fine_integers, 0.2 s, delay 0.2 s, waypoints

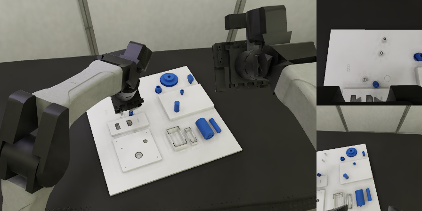R 339 -256 225, 75 -1 -67, -2 -100 -1, 74. L 442 2 63, 55 11 -83, 20 -98 0, 23. Camera -121 -5 711, 66 -10 -75, -16 -99 -1
33862,-25599,22502,28666,-427,12840,7357,44249,187,6289,-29353,-2938,-9067,2259

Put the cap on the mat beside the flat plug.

33849,-25606,22464,28672,-429,12820,7361,44233,-532,5318,-29463,-2831,-8842,2322
